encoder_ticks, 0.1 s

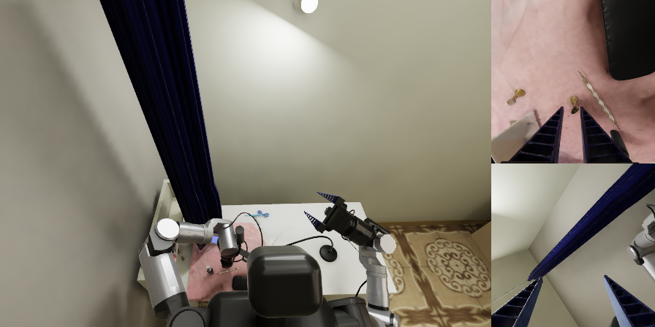R joints -12 -34 -25 -105 -141 65 -22, 383 -204 437, 44 81 38, -55 58 -60, 84. L joints 83 170 75 -106 84 54 123, 343 116 32, 2 -5 -100, -92 39 -4, 25. Camera -96 56 1184, 68 -2 -73, -5 -100 -1
1910,1663,1769,854,448,2788,1800,84,2996,3977,2899,847,3008,2661,3443,25

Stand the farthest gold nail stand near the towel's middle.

1910,1663,1769,854,448,2788,1800,85,2979,3964,2907,830,3023,2674,3445,26
